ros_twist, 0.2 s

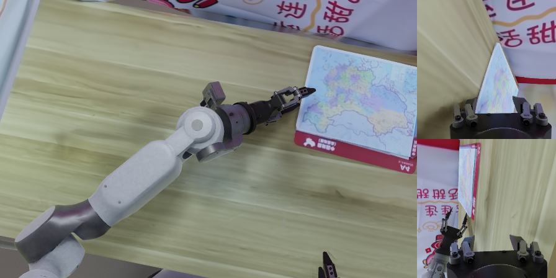R 248 -229 62, 87 24 -44, -42 -11 -90, 65. L 605 -144 36, 55 -71 -43, 27 -34 90, 65. Camera 175 -6 1110, 26 5 -96, 19 -98 0

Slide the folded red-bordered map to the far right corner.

right_twist: {linear: {x: 0.000, y: 0.000, z: 0.000}, angular: {x: 0.00, y: 0.00, z: 0.00}}
right_gripper: {position: 0.065}
left_twist: {linear: {x: -0.004, y: -0.057, z: 0.001}, angular: {x: 0.00, y: 0.00, z: 0.00}}
left_gripper: {position: 0.065}
